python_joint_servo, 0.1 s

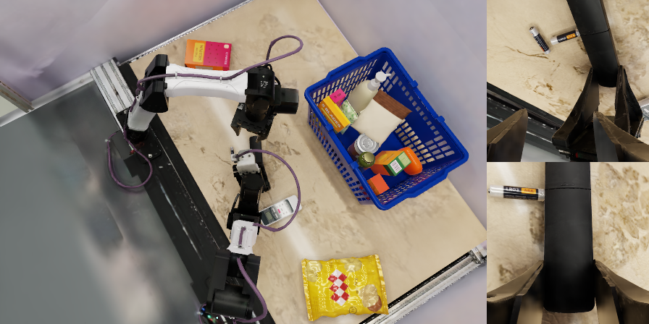R joints 50 97 34 29 -3 -22, 266 -1 32, 50 66 -56, 86 -42 28, 38. L joints -33 116 111 -89 -2 -74, 286 84 153, -5 6 -100, 65 -76 -8, 52. Camera 104 -206 1184, 12 21 -97, 86 -51 -1
right.servo_j([0.864, 1.685, 0.601, 0.502, -0.048, -0.380])
right.gripper.move(0.038)
left.servo_j([-0.579, 2.022, 1.944, -1.557, -0.026, -1.284])
left.gripper.move(0.052)

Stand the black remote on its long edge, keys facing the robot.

right.servo_j([1.011, 1.669, 0.616, 0.607, 0.260, -0.507])
right.gripper.move(0.000)
left.servo_j([-0.583, 2.023, 1.928, -1.562, -0.033, -1.274])
